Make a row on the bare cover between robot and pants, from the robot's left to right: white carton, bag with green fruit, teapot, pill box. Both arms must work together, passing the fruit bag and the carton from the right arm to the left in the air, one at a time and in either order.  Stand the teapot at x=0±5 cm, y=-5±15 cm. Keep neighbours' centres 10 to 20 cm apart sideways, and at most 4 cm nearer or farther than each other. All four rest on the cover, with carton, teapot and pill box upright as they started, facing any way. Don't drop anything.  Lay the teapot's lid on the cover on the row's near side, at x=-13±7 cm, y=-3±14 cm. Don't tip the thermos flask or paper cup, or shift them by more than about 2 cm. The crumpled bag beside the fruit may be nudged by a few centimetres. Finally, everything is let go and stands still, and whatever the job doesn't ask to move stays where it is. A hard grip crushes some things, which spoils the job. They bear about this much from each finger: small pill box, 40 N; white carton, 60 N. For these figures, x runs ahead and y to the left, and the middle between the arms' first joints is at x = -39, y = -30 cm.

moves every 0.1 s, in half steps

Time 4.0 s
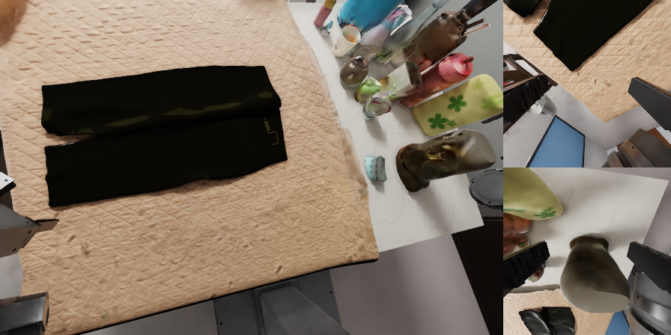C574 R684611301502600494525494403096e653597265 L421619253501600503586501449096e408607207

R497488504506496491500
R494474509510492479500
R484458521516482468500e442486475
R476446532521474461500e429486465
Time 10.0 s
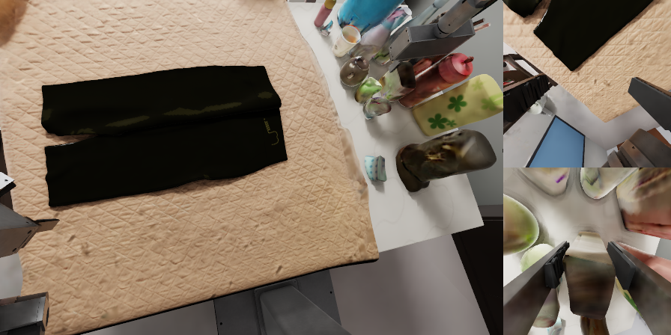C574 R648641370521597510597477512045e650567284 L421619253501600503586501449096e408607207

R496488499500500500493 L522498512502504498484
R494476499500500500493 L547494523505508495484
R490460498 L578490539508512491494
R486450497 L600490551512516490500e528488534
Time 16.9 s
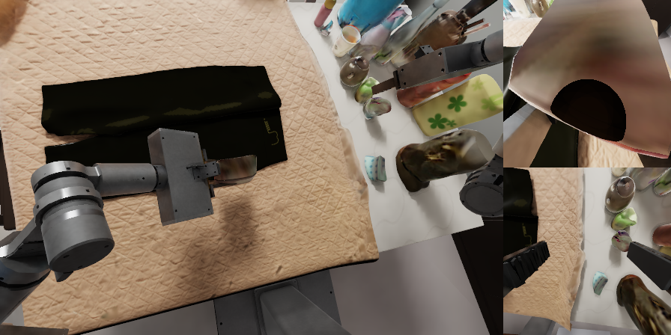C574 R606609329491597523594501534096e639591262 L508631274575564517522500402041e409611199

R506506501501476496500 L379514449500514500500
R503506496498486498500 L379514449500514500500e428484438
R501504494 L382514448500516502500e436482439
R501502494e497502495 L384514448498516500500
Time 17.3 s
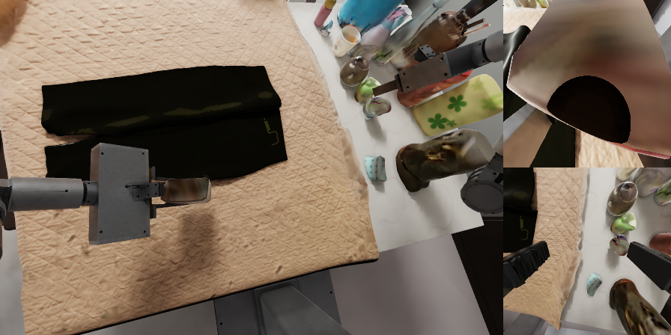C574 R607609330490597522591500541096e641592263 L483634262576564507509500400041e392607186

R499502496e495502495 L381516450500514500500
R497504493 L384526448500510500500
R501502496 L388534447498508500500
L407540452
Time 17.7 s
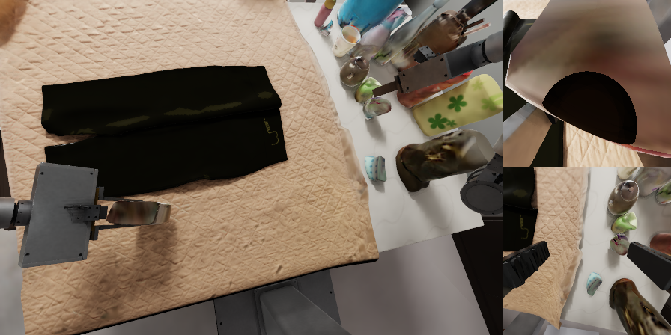C574 R607609329490597522591500542096e641592263 L459639251577564501502500400041e381601174

L424542460e480492443
L458538476e498504465
L485532491
L496518497
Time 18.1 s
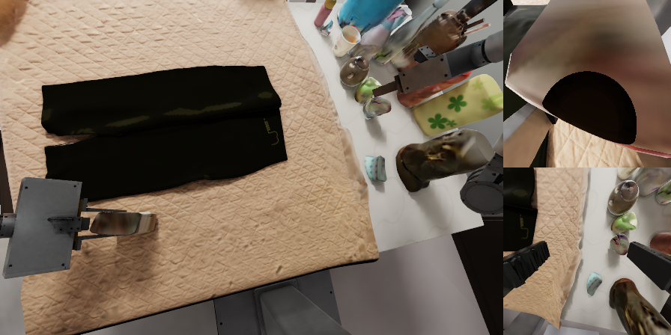C574 R607609329490597522591500542096e640592263 L451646247577564501502500400041e379600167

L498504498
hold
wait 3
R501500506502502500500e498500498
R506498521504502503500e494496497
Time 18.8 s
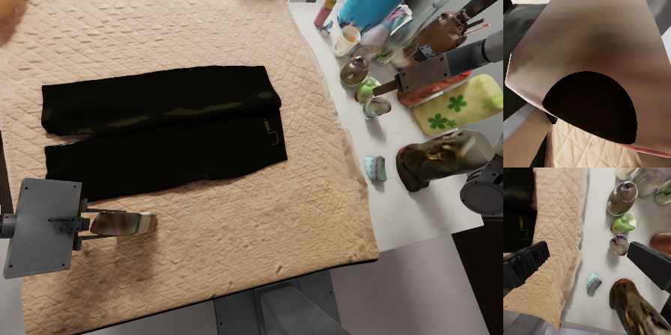C574 R607609331490597523591500541096e640592262 L451647247577564501502500400041e379600167

R515496539505504507500e486488497
R522496555504506509500e482482497
R531504563505506507500e478476498
R541514566505506505500e476474498
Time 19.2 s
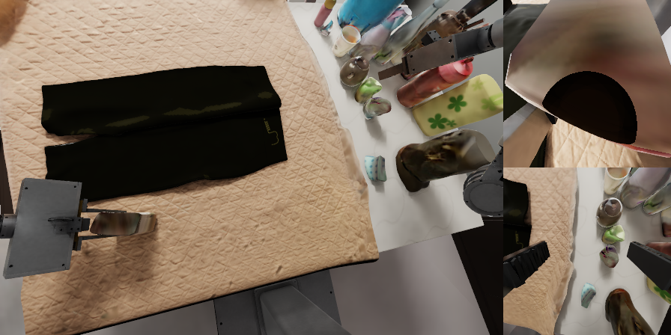C574 R614610343486595527593503537096e636588262 L451647247577564501502500400041e379600167

R548530562501504504500e474472495
R551544552e474472495
R550556540498502500500e477474494
R546568527497500495500e477476494
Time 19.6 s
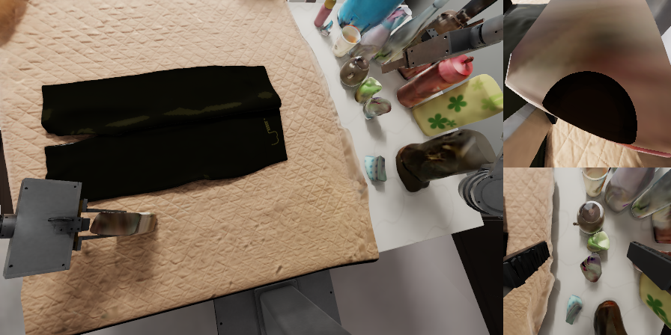C574 R625621354487595528593502536096e631583261 L451647247577564501502500400041e379600167

R538572513495496495500e479478494
R530570503492494497500e483480495
R521562496492492497500e486484497
R513546494495494495500e491490496
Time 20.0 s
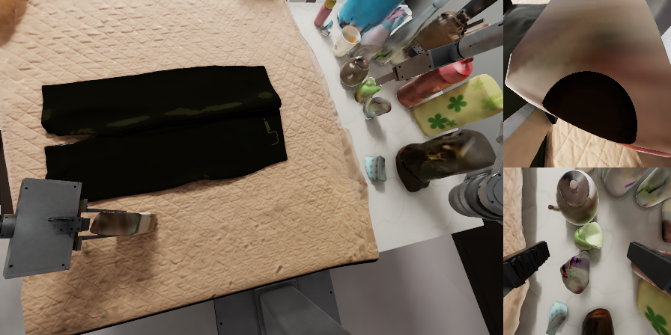C574 R632635355490597523592500540096e628579260 L451647247577564501502500400041e379600167

R507528495e492494497
R500510498e496498497
hold
hold
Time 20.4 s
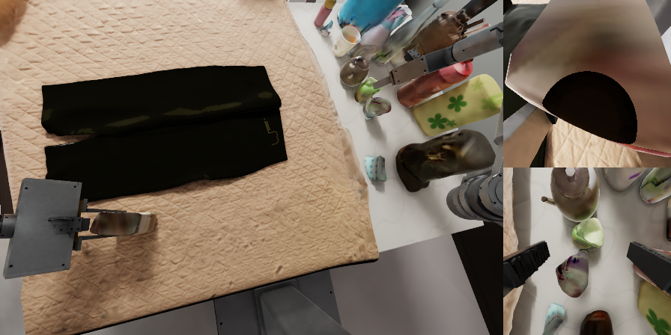C574 R632637354490597522591500541096e627578260 L451647247577564501502500400041e379600167

hold
hold
R497518506500494500500 L500500500500500500534
R496536509500490500500 L500500500500500500534
R496548511500492500500 L500500502500500500513
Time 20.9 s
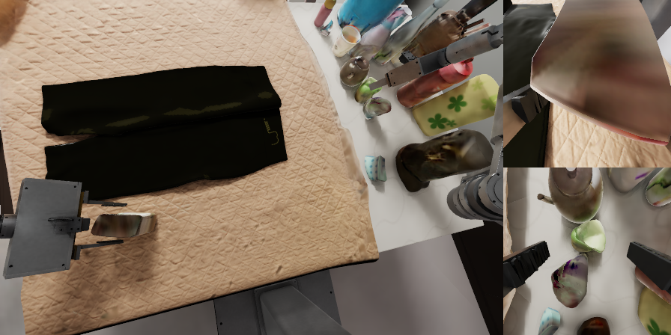C574 R631642356489597522589500545096e629580260 L451647247577564501502500400075e379600167

R496554511500494500500e533536508
R496552509e535536507 L478480500500500500521
R501550508 L456462498500500500521
R497542508 L444444506502498502506
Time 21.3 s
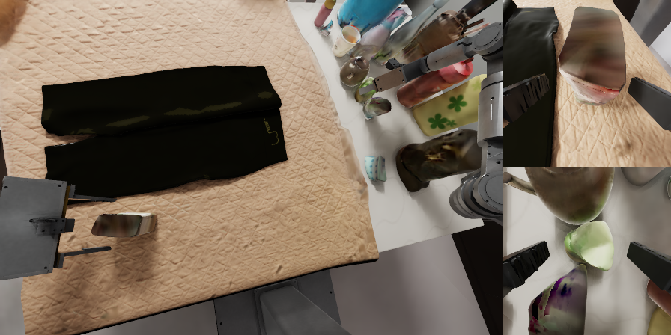C574 R630652358489597522588500547096e634585261 L445641246577564501502500400096e376597167

R497536506 L443430510501494504500
R499520504500500500494 L480412531501484508500
R500506500500500500494 L514398547498478512500
R500502500500500500488 L521416540500482510500e499492538
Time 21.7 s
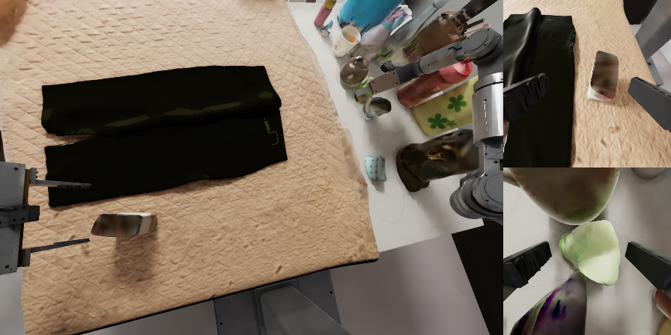C574 R630656359489597522588500547088e636586262 L442623253572569509514499401096e371590170

R500502500500500500488e512510502 L519440532502486509500e506500532
R500502500500500500488e512510502 L511470516501494504500
R504502501500500500488 L501492504
R500500500500500500488
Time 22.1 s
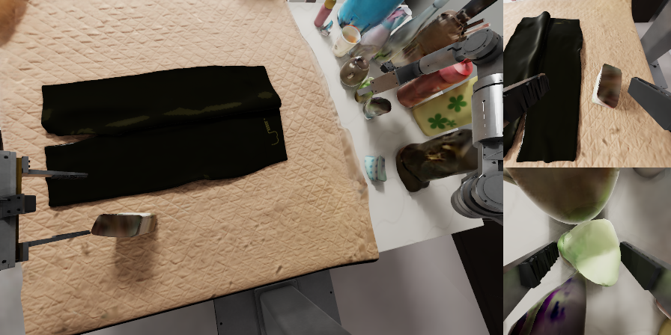C574 R630656359489597522588500547071e637587262 L444617256569571513518500402096e372590173

R498500500500500500488
R498500500500500500488
R500500500500500500488
R500500500500500500488
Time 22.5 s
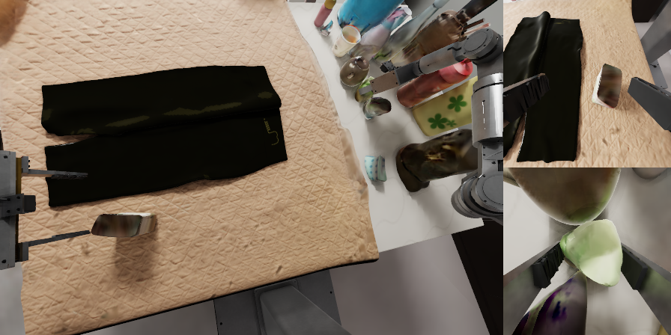C574 R630656359489597522588500547058e637588262 L444617256569571513518500402096e372591174

R500500500500500500488
R500500500500500500494
R502480498500500500494 L524498511498498500494
R502458498500500500494 L549496519496496499494
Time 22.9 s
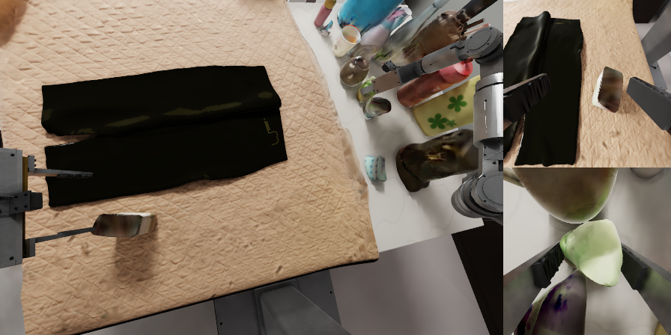C574 R630654358489597521589500546058e636587262 L447617257569571513519499402092e374592177

R502430500500500500504 L581494533496494499488
R502410498 L604492544496492497489
R481412484499500508500 L615488548496494497500
R456422472495502513500e481484494 L619488548496494499500e581538588
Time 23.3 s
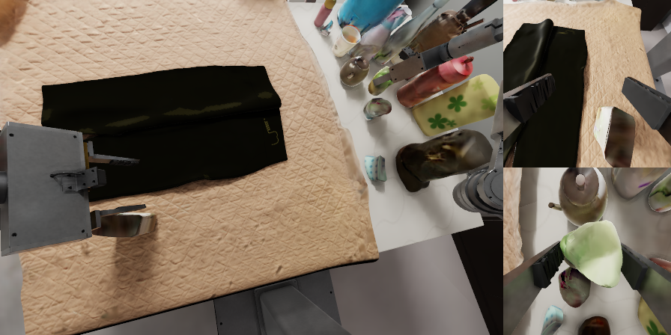C574 R628637355485597520589504546058e632581262 L469615267569571514525495403081e385598192

R431442455495504517500e477496482 L619488548496492499500e590534588
R417460444494506519500 L622486547494492497500
R410472437490506523500 L621488549494494497500
R410474435489506524500 L621488549496494497500
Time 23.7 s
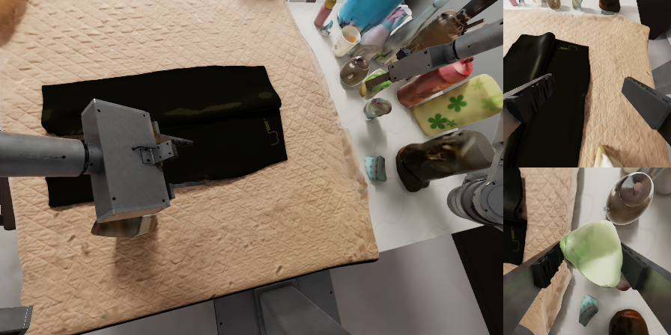C574 R610628343471595515589521541058e625580256 L495613277569571516531491405080e404602209

R411476431491508527500e479518458 L621488549496492499500
R411480429489508528500e486528455 L622488547494492499500e608504567
R418488428489506528500 L620488546494494497500e611500559
R414488425488508530500 L622488547494494497500
